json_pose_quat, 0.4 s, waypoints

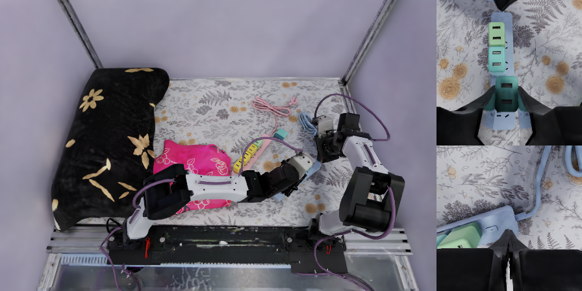R 291 -356 67, 43 17 -89, 34 -94 -1, 0. L 186 -236 106, 51 -70 -50, -80 -60 3, 26. Camera -181 3 952, 51 2 -86, 1 -100 -2
{"right": {"position": [0.291, -0.356, 0.067], "rotation": [0.046, -0.957, -0.168, -0.231], "gripper": 0.000}, "left": {"position": [0.186, -0.236, 0.106], "rotation": [0.235, 0.775, -0.383, 0.444], "gripper": 0.026}}

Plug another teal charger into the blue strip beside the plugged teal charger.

{"right": {"position": [0.289, -0.355, 0.064], "rotation": [0.048, -0.958, -0.168, -0.228]}, "left": {"position": [0.192, -0.231, 0.101], "rotation": [0.223, 0.778, -0.376, 0.451], "gripper": 0.000}}
